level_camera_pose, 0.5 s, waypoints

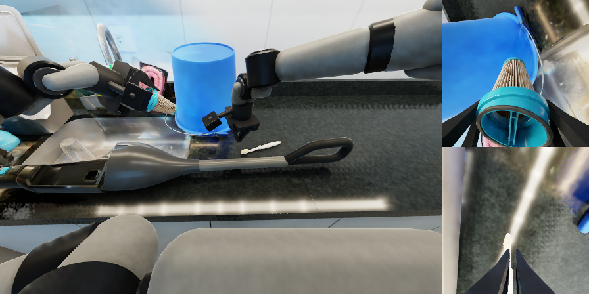R 57 361 392, 0 100 0, -34 -1 94, 6. L -182 226 391, 48 69 54, -42 72 -55, 59. Base. Camera 431, 0 71 70, 100 0 0
R514590348500600500466499594006 L455556348548569554458572445059 B500500500

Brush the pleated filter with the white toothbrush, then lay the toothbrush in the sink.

R526589351499600499465500594028 L455557348548569554458572445018
